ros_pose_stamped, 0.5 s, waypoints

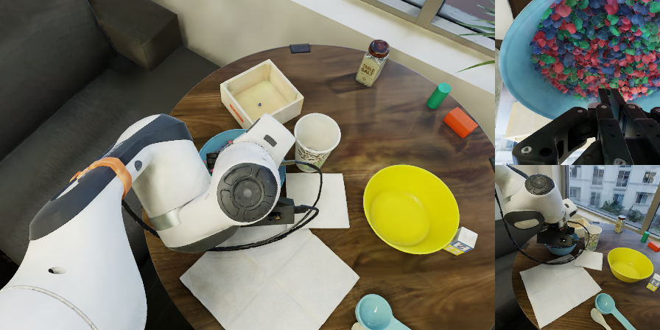R 637 191 59, 43 40 -81, -70 71 -2, 8. Camera 353 -57 742, 35 29 -89, 65 -76 1
pose: {position: {x: 0.6374, y: 0.1910, z: 0.0592}, orientation: {x: -0.366, y: 0.878, z: 0.108, w: 0.291}}
gripper: {position: 0.0083}

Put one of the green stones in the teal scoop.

pose: {position: {x: 0.6323, y: 0.1921, z: 0.0729}, orientation: {x: -0.367, y: 0.874, z: 0.108, w: 0.298}}
gripper: {position: 0.0005}
